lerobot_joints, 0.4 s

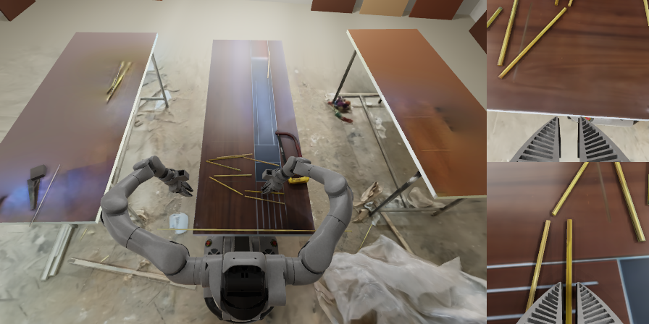R joints 16 -39 -135 -78 59 -11 43, 556 -130 17, 3 41 -91, 100 -7 0, 17. L joints -24 66 134 -84 -41 3 -59, 508 300 77, 3 -42 -91, -100 -8 1, 25. Camera -179 18 1380, 57 -1 -82, 0 -100 2
{"right_j1.pos": 15.9, "right_j2.pos": -38.5, "right_j3.pos": -135.3, "right_j4.pos": -78.5, "right_j5.pos": 59.0, "right_j6.pos": -10.7, "right_j7.pos": 42.6, "right_grip.pos": 14, "left_j1.pos": -23.6, "left_j2.pos": 65.8, "left_j3.pos": 134.1, "left_j4.pos": -83.8, "left_j5.pos": -40.9, "left_j6.pos": 2.9, "left_j7.pos": -59.3, "left_grip.pos": 21}

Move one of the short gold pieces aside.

{"right_j1.pos": 15.8, "right_j2.pos": -38.5, "right_j3.pos": -135.3, "right_j4.pos": -78.3, "right_j5.pos": 59.0, "right_j6.pos": -10.5, "right_j7.pos": 42.6, "right_grip.pos": 0, "left_j1.pos": -23.6, "left_j2.pos": 65.8, "left_j3.pos": 134.1, "left_j4.pos": -83.8, "left_j5.pos": -41.0, "left_j6.pos": 2.9, "left_j7.pos": -59.3, "left_grip.pos": 22}
